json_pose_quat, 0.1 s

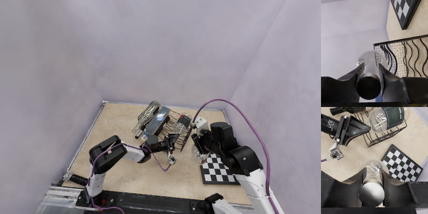R 230 -204 308, 66 34 -66, 60 -77 21, 29. L 339 -120 161, 35 -93 -9, 6 12 -99, 30. Camera -94 -27 873, 70 3 -72, 8 -100 3
{"right": {"position": [0.230, -0.204, 0.308], "rotation": [0.040, -0.848, -0.336, -0.408], "gripper": 0.029}, "left": {"position": [0.339, -0.120, 0.161], "rotation": [0.154, -0.097, 0.731, -0.657], "gripper": 0.030}}

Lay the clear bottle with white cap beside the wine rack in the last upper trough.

{"right": {"gripper": 0.000}, "left": {"position": [0.331, -0.123, 0.184], "rotation": [0.176, -0.052, 0.685, -0.705], "gripper": 0.000}}
